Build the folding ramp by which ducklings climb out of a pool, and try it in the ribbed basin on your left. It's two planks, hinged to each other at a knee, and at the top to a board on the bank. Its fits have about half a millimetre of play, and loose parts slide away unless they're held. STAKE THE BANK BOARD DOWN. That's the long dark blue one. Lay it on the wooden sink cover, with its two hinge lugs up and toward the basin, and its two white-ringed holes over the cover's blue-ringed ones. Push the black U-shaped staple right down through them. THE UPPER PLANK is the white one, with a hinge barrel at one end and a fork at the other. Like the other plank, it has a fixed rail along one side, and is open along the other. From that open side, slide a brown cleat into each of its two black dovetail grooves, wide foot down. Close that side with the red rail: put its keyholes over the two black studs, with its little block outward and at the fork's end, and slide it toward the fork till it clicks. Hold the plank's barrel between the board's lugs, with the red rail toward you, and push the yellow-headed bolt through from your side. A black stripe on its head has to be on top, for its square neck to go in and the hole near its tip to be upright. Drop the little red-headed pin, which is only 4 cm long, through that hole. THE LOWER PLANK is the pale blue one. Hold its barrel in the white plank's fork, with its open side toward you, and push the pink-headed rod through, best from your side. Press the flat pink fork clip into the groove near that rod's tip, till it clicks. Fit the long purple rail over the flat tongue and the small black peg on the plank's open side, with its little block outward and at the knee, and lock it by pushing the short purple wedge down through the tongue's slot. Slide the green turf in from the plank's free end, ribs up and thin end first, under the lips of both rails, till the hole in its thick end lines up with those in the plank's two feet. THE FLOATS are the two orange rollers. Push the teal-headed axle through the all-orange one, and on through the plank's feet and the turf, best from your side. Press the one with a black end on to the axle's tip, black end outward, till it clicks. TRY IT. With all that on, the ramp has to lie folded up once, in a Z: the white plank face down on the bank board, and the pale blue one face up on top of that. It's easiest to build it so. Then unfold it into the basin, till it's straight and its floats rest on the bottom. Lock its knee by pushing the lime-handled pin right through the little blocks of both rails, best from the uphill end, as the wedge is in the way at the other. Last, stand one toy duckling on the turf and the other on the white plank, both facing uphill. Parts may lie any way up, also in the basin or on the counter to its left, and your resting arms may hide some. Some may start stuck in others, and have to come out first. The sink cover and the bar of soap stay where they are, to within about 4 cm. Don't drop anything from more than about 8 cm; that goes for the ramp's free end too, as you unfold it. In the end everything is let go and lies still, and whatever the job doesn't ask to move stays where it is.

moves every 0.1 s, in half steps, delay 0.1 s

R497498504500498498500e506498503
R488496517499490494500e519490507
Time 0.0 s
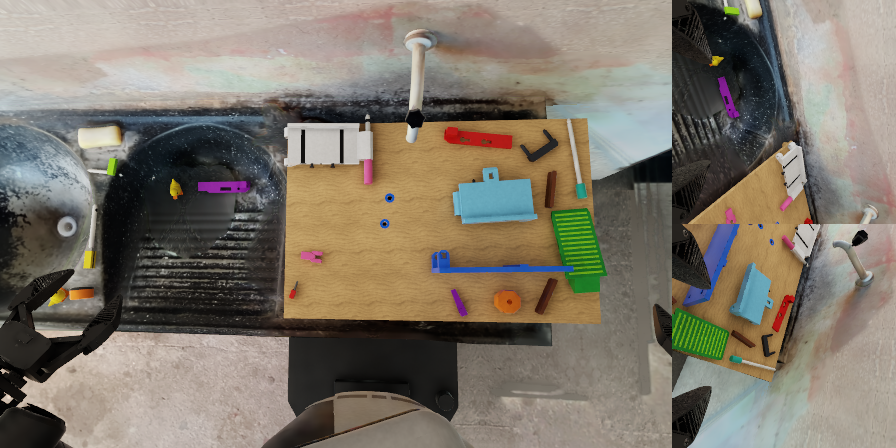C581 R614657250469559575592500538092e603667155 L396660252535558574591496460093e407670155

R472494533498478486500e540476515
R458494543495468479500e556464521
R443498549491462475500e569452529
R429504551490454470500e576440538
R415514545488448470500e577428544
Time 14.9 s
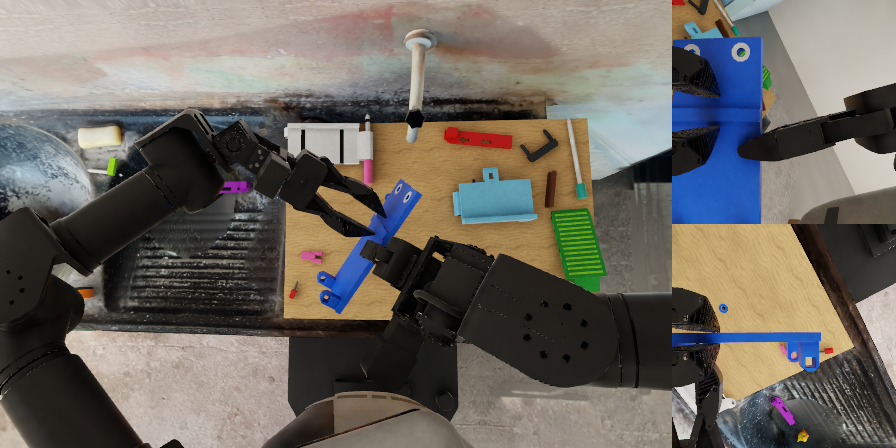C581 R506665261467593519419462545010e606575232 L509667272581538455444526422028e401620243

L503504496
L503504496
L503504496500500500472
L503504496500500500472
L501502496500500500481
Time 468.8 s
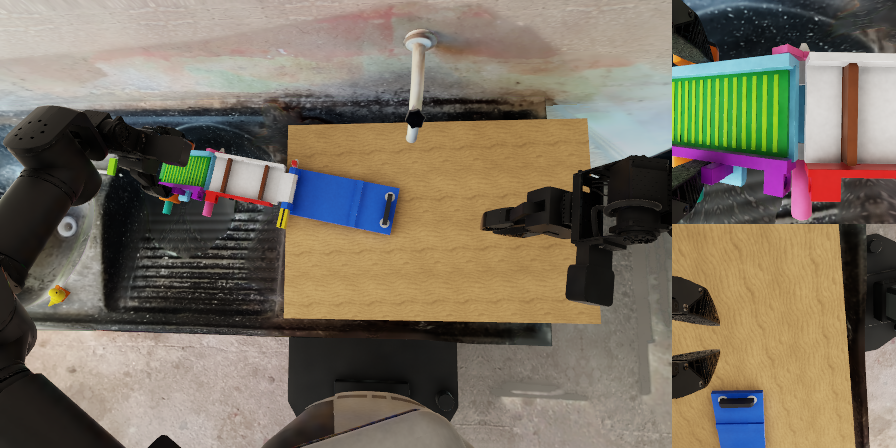C581 R556685272459591495410460519023e630618213 L399719309511599497479499402087e393614236

L505518505
L506518503
L506516503
L505514505
L505512505
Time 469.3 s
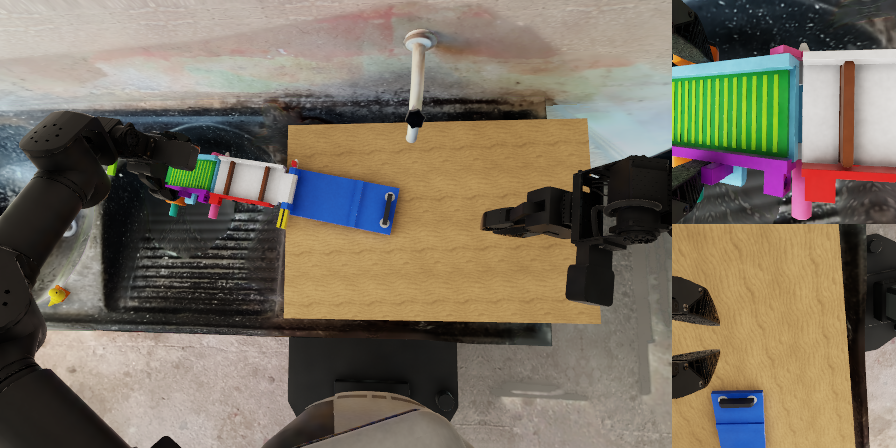C581 R556685272459591495410460519023e630618213 L400724309511599497480499402087e394616237

L503508504
L503506504500498498490
L503506504
L505506505
L505506507
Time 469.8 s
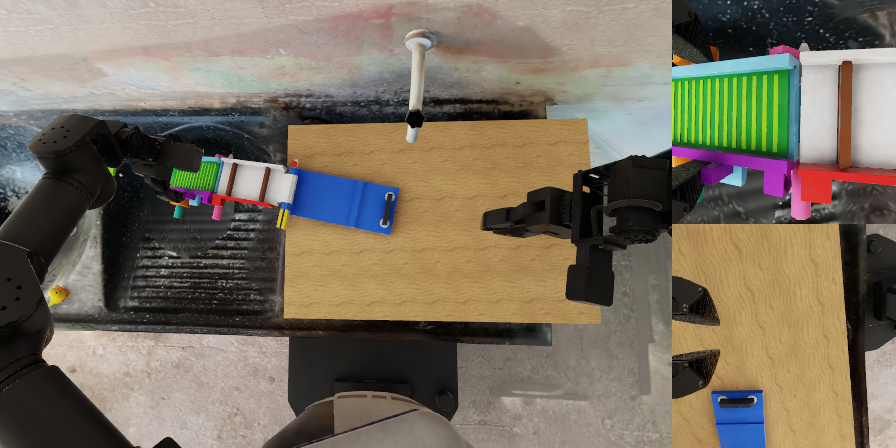C581 R556685272459591495410460519023e630618213 L401728309512599497480499402087e395618238

L503504506
L503502506
L503502504
L503502504
L503502504
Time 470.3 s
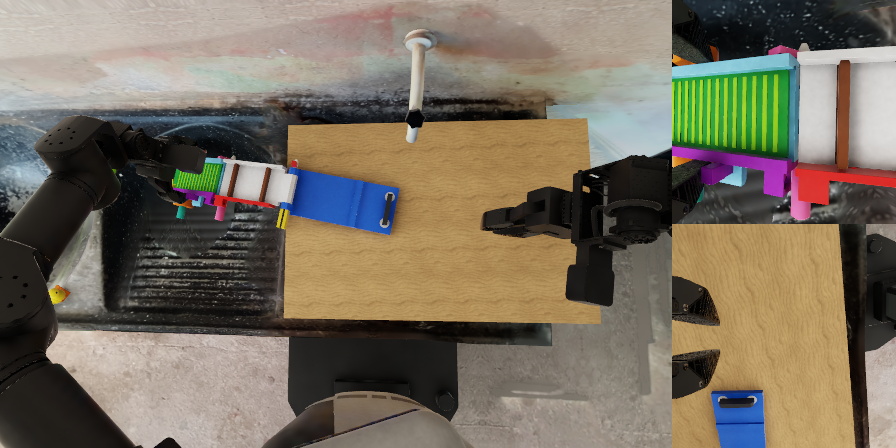C581 R556685272459591495410460519023e630618213 L402730309512599497480499402087e396619238

L503502504
L503500506
L503500506
L503500506
L503500506
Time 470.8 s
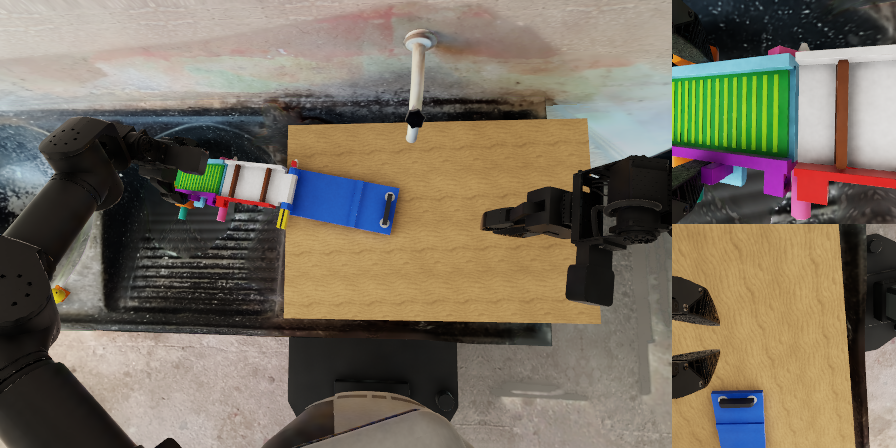C581 R556685272459591495410460519023e630618213 L403731308512599497480499402087e396620238

L503500506
L503500506
L501500506
L501500506
L503500506
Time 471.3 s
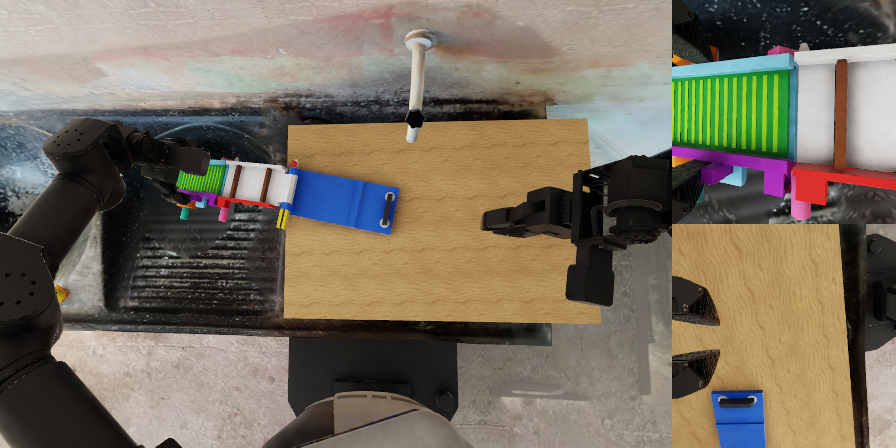C581 R556685272459591495410460519023e630618213 L403732308512599496480499402087e396621239

L501500506
L501498506
L501496506
L499494506
L499494506
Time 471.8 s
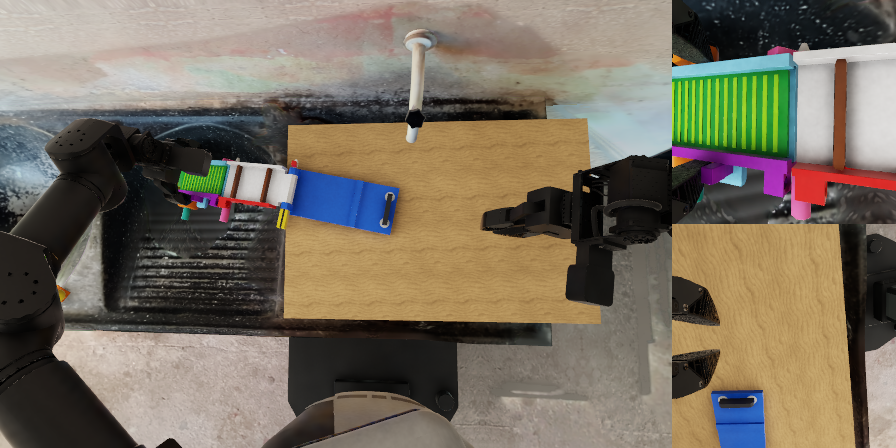C581 R556685272459591495410460519023e630618213 L403733308512599496480499402087e397621239

L499494506
L499496506
L499496504
hold
hold
